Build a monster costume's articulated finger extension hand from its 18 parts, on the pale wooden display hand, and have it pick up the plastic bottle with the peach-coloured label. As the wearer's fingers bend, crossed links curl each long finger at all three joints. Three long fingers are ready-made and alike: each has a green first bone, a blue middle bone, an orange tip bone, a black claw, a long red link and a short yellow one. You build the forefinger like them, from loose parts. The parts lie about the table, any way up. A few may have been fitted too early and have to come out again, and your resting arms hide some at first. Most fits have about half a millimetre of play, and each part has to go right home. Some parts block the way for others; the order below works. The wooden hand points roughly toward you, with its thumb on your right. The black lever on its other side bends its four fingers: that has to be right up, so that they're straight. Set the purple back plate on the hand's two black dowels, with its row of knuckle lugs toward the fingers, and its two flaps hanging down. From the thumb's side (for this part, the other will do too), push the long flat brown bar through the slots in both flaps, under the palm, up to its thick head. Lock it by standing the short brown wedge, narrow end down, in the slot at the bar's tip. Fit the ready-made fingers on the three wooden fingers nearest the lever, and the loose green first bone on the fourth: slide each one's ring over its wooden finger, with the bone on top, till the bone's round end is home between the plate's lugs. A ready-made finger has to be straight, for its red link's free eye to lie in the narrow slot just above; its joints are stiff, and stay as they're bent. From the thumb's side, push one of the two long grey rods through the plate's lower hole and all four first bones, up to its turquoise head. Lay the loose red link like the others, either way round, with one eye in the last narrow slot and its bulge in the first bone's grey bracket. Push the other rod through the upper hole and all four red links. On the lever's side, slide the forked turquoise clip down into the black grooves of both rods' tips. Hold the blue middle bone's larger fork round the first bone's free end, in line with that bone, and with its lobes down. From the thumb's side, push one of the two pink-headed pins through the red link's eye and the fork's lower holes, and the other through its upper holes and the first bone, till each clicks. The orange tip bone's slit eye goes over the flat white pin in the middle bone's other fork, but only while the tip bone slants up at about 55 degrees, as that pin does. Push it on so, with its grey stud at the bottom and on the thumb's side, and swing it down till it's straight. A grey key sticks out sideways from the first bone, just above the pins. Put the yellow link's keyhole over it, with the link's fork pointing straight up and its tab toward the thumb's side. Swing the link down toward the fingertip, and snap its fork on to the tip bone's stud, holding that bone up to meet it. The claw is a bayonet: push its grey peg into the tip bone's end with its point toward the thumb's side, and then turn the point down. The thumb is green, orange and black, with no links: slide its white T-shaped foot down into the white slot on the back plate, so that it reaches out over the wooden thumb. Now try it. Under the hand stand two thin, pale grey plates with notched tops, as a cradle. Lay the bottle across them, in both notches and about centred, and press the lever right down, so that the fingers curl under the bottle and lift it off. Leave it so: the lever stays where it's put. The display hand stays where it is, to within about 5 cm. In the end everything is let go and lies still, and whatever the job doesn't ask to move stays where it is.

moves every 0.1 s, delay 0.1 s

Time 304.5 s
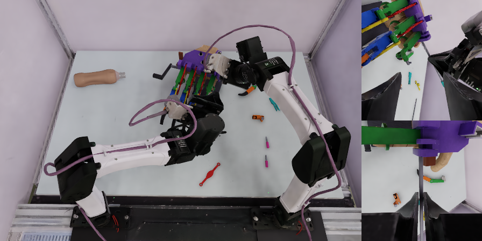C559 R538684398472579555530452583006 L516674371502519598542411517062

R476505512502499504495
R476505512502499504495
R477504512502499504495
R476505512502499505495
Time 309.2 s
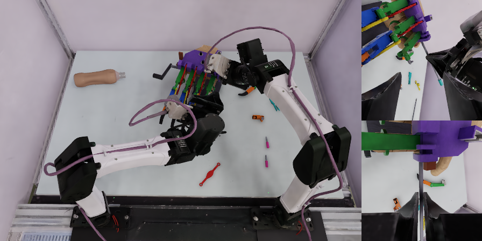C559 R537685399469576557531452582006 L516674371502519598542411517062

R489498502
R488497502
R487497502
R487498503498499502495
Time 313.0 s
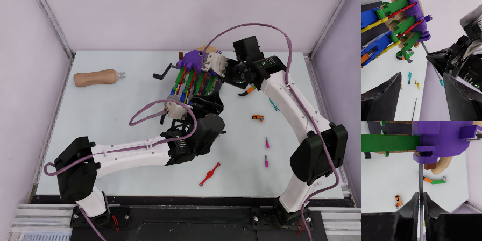C559 R537685398472579555532454583006 L516674371502519598542411517062

R492498507502497504495
R492499507503497504495
R491499506503497504495
R491500505503497504495
R491500504503497504495
R490499503503497504495
R491499503503497504495
R491499503503497504495
R491499503503497504495
R491499503503497504495
R491499503503497504495
R491499503503497504495
R491499503503497504495
R491499503503497504495
R488500505503497504495
R486501506503497504495
R486501506503497504495
R500500500500500500495
hold
R500500500
R501500500
hold
R503501500501499501495
R504502500
R506502501502498502495
R507503501503497503495
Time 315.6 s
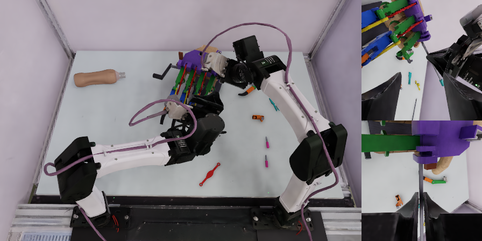C559 R537685399472579555532454583006 L516674371502519598542411517062

R507503501503497503495
R507502501502498502495
R508501500
R512500498
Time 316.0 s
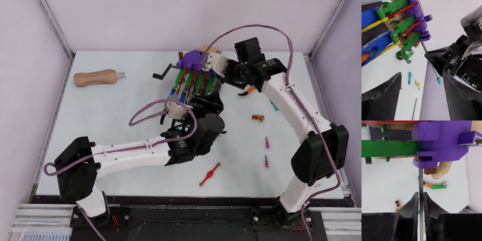C559 R535685399468576556532454583006 L516674371502519598542411517062

R513501498
R513500498
R512501497
R512500496499501497495
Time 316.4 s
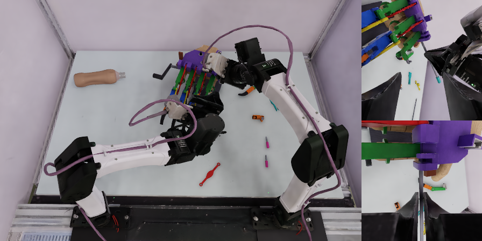C559 R535685400466576556531453583006 L516674371502519598542411517062

R511500495499502497495
R509500496499502497495
R507500497499502497495
R506501498
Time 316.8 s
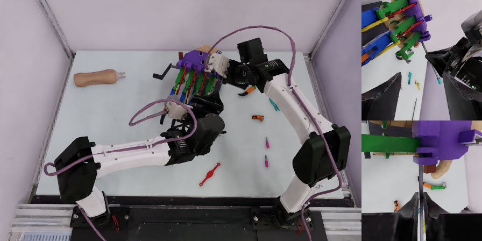C559 R537685399466576556531453583006 L516674371502519598542411517062

R504501498
R502501499
R501501499
hold
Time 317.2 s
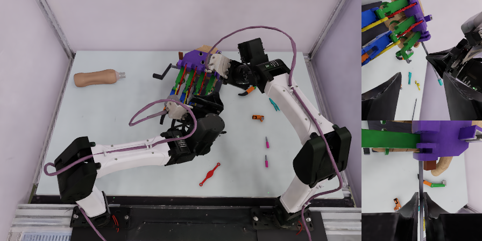C559 R538685399468577556531453583006 L516674371502519598542411517062

R499501500
R497501501
R495500501
R494500502
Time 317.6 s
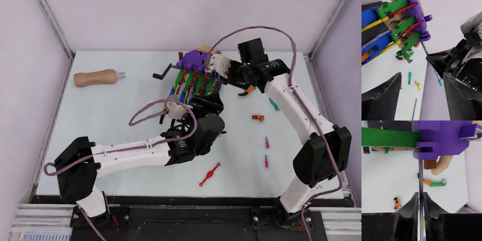C559 R538685399469577556531453583006 L516674371502519598542411517062

R493499502
R492499502
R490498503
R488498504
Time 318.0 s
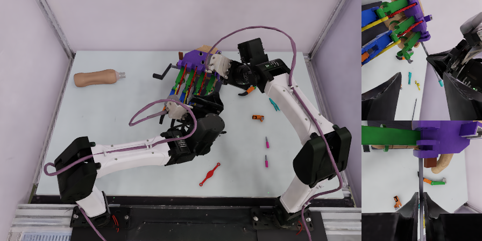C559 R539685398470578556531453583006 L516674371502519598542411517062

R487498504
R486498505
R485499506500499503495
R484498506500499503495
